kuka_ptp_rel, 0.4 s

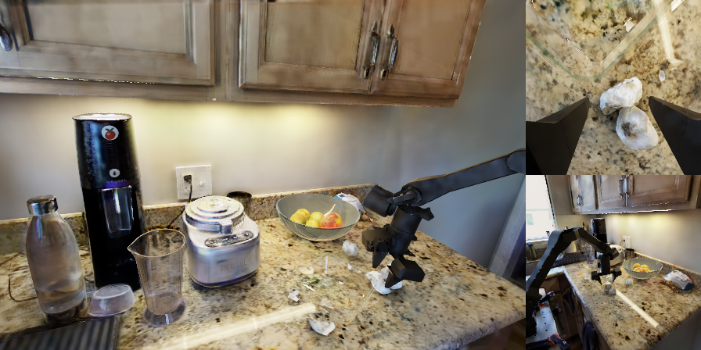R joints 20 134 98 -46 -6 -51, 433 176 55, 8 15 -99, 94 -33 3, 69. Camera 20 698 502, 88 -36 -31, -36 -93 5

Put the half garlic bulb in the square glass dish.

PTP_REL {A1 -0.03, A2 1.88, A3 0.90, A4 -0.08, A5 -0.05, A6 -0.63}
GRIP(70.3)
